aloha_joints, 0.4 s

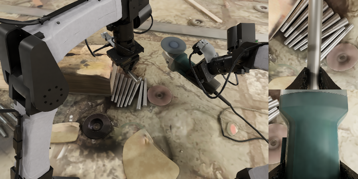R joints 1 93 62 -26 -28 -34, 398 -195 121, 47 47 -74, 69 -72 -2, 56. L joints -33 123 123 -86 0 -71, 358 54 162, 6 -3 -100, 62 -78 6, 15. Camera -34 14 565, 60 2 -80, 4 -100 0
[-0.578, 2.140, 2.144, -1.507, -0.005, -1.247, 0.16, 0.017, 1.629, 1.088, -0.451, -0.486, -0.599, 0.60]

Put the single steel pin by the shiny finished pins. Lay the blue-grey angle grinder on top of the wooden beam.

[-0.633, 2.171, 2.099, -1.410, -0.021, -0.912, 0.00, 0.017, 1.629, 1.088, -0.451, -0.485, -0.599, 0.17]
